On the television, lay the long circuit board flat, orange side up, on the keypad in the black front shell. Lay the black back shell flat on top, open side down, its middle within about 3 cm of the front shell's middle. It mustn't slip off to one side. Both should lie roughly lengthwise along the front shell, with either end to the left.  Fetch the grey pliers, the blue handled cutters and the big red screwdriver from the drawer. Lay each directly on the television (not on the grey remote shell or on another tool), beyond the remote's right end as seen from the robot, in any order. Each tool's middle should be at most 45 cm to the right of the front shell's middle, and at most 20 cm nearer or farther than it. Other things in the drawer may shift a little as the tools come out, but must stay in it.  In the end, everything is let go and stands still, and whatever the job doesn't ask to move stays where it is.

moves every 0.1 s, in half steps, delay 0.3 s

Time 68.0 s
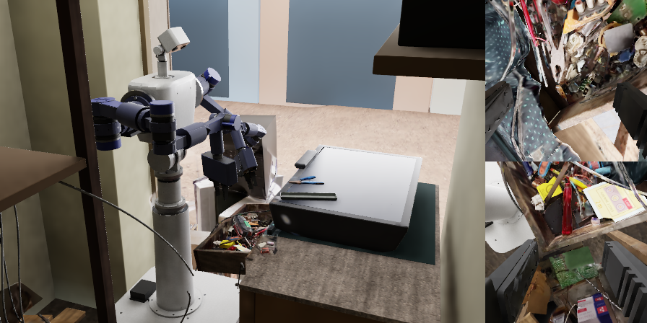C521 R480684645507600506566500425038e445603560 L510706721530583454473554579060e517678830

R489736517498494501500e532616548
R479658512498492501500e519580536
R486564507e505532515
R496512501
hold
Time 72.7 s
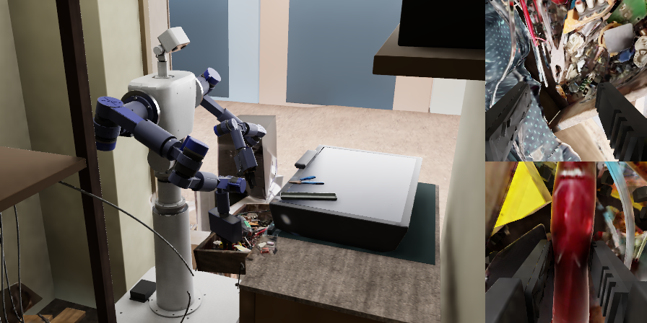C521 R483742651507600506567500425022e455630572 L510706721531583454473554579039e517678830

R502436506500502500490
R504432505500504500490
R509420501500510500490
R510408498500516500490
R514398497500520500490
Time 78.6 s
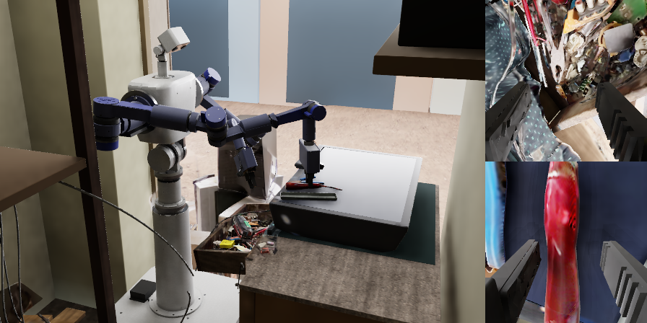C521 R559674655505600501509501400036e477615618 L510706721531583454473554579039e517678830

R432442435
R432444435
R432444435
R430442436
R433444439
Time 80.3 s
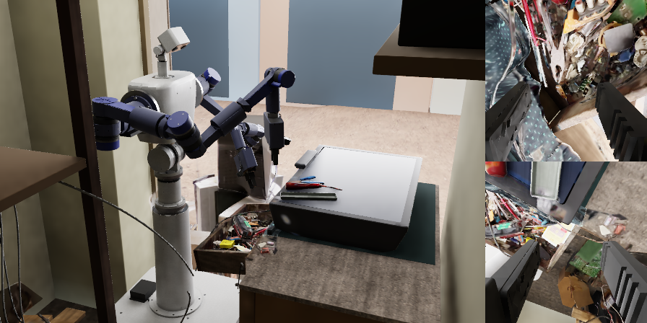C521 R525642625505600501509500400036e462609577 L510707720531583454473554579039e517677829

L580620428505496483500e530470436
L579598448504496482500e525474444
L556560471503498486500e514482463
L523522487e505492485
L505502496
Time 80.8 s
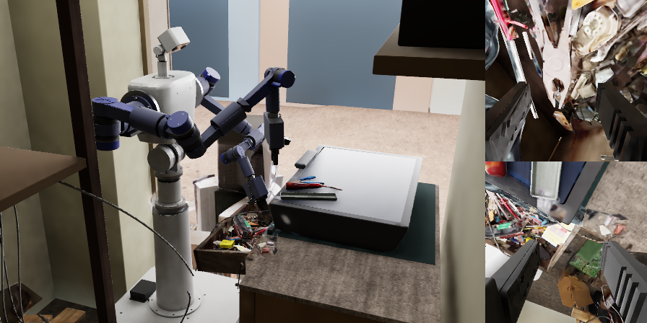C521 R525642625505600501509500400036e462609577 L526733705541582459473553580039e523673818

hold
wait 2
L501504497499502503500
L501508496499504504500
L502508495500504506500
L502506495499502504500
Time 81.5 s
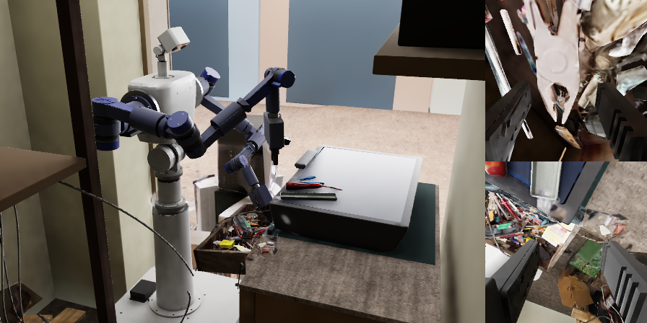C521 R525642625505600501509500400036e462609577 L531738702544580460475554580039e524671814

L503506497499502504500
L501506497499504504500
L503506497499502504500
L503506497499502504500
L502506495499502503500
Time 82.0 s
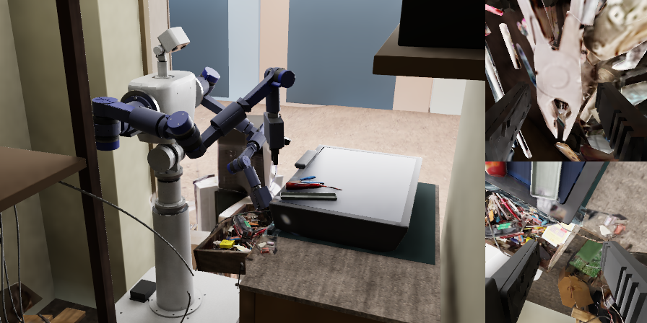C521 R525642625505600501509500400036e462609577 L531740700539582458475553581039e525670814

L503506497499502503500
L503506497499504504500
L503506497499504504500
L502504495499502504500
L501504496499502504500
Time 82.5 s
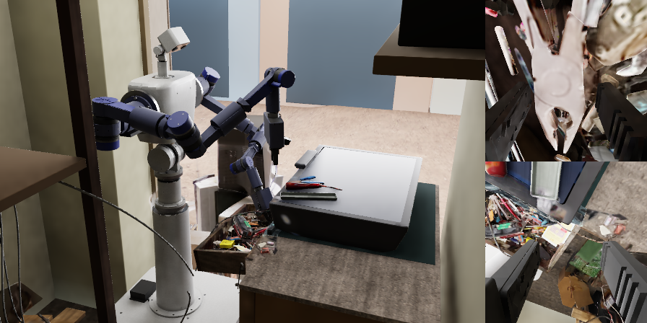C521 R525642625505600501509500400036e462609577 L531742699535583457475553581039e526669815

hold
hold
hold
hold
L500502500500500500476
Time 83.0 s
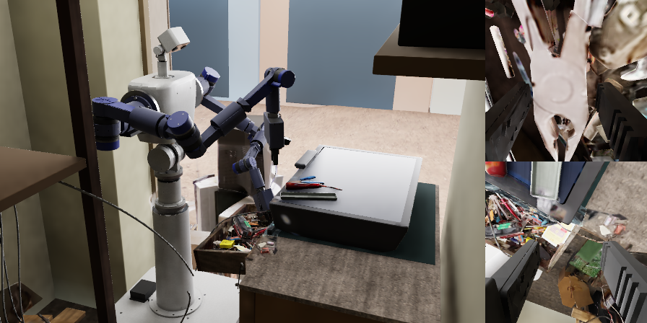C521 R525642625505600501509500400036e462609577 L531743698532584456475553581038e526668815

L500500500500500500476
L501500502500500500485
L500500500500500500485
L500500500500500500485
hold
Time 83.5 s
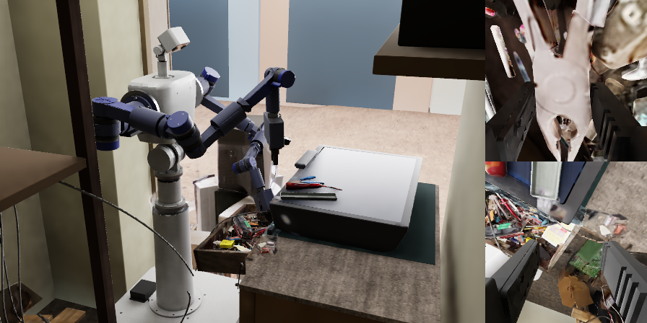C521 R525642625505600501509500400036e462609577 L532743698532584455475553581031e526668815

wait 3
L500494500499496498490
L500490500500494494490
L500478500502488487490
L500468500503482484490
L497466497503482484490
L499466498502482482490
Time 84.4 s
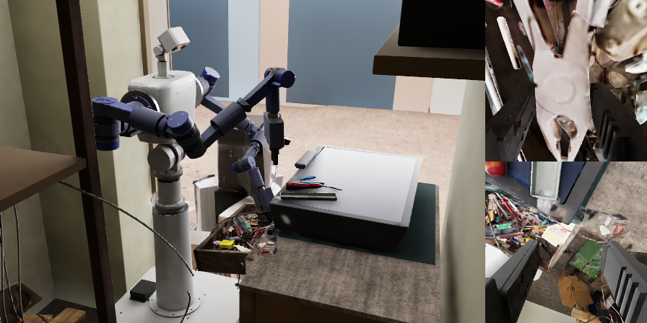C521 R525642625505600501509500400036e462609577 L533741699537583457474553581031e526669814

L499474498502486487490
L497484499501492491490
L497492499
hold
hold
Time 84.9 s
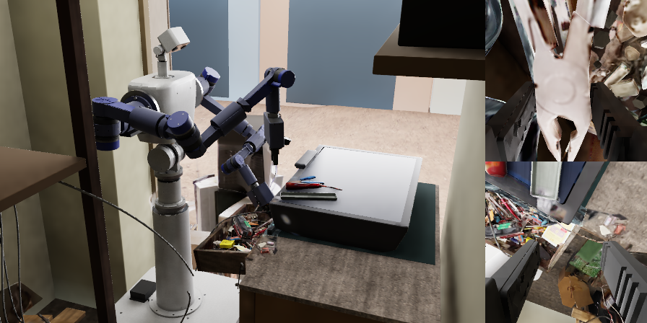C521 R525642625505600501509500400036e462609577 L533733699554577466469556577031e523671806

hold
L499494504501502504490
L499490509502506510490
L497482516502512516490
L500474523502516523490
L499468528501518527490
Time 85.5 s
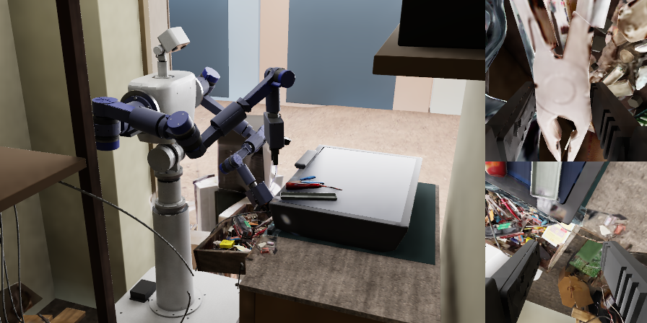C521 R525642625505600501509500400036e462609577 L532732699552578466469554578031e523671806

L500464530502520529490
L500460530504518528490
L502456529503516526490
L508438529507514519490
L517422530510510511490
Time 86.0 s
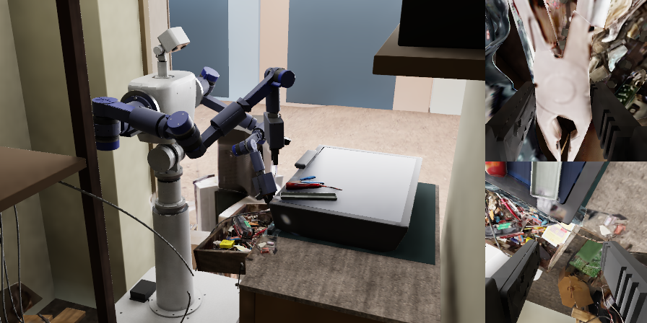C521 R525642625505600501509500400036e462609577 L531725706527589462471545585031e531661818

L517406517511510502490
L515396507513510495490
L510392492510514488490
L507390483507516485490
L506392481507516485490
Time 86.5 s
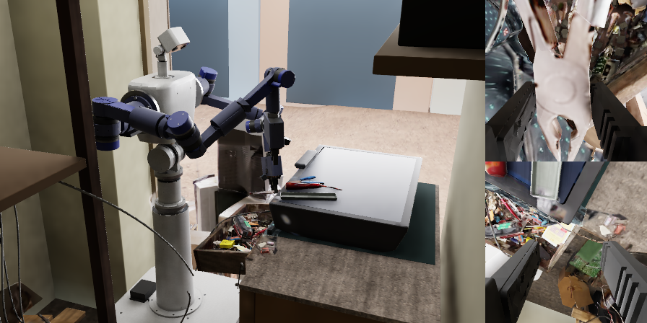C521 R525642625505600501509500400036e462609577 L533706713512594468476534591031e539646821

L509392478507516485490
L527404473508512493490
L543414472510508498490
L562426467510502503490
L574434463510498509490
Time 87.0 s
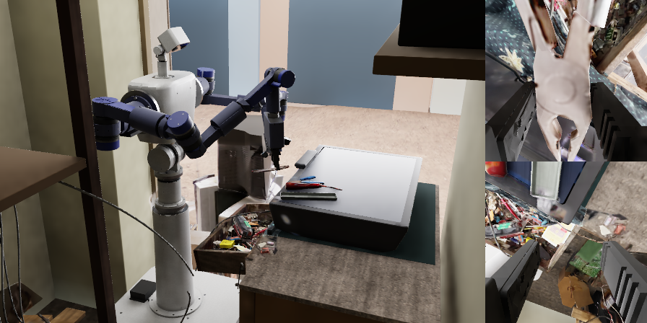C521 R525642625505600501509500400036e462609577 L536679709519595474494528596031e544627810

L580438463510496511490
L580438463512498510490
L574442465512498510490
L570444464510496511490
L550460473507498508490
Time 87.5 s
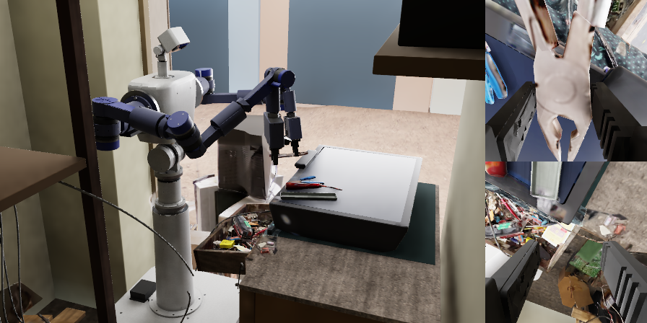C521 R525642625505600501509500400036e462609577 L555661700513598483494518598031e543612796

L530472483504498505490
L514488491
L503496497
hold
hold
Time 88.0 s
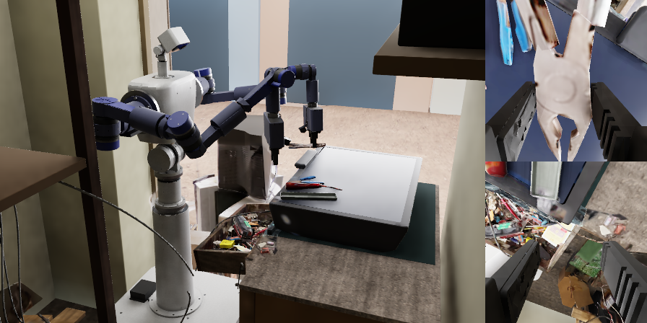C521 R525642625505600501509500400036e462609577 L569650693506599490491510599031e537602779

hold
L512538491e497514491
L544616475501500502490e489546470
L566672472e480570452
L551644484499500498490e483560464
L519564495e493528488
L504512499
